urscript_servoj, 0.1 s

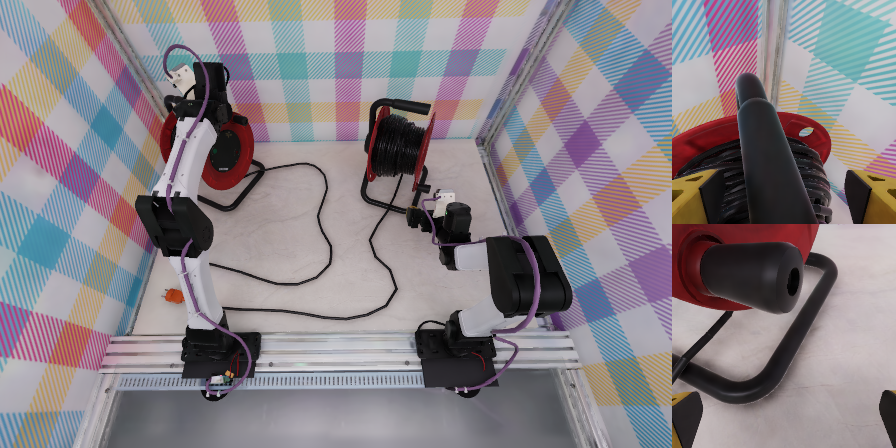R joints 1 90 22 40 -6 3, 384 -283 74, 88 10 -45, 8 -99 -7, 94. L joints -4 121 126 -38 -43 -31, 568 380 324, 66 64 -40, 72 -68 12, 63. Camera -124 -1 858, 50 0 -86, -1 -100 -1
servoj([0.0148, 1.5629, 0.3879, 0.7061, -0.0977, 0.0453]) # right
rq_move(0) # right
servoj([-0.0748, 2.1051, 2.2077, -0.6628, -0.7494, -0.5426]) # left
rq_move(83) # left

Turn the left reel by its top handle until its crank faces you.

servoj([-0.0665, 2.1074, 2.2074, -0.6801, -0.7150, -0.5515]) # left
rq_move(82) # left
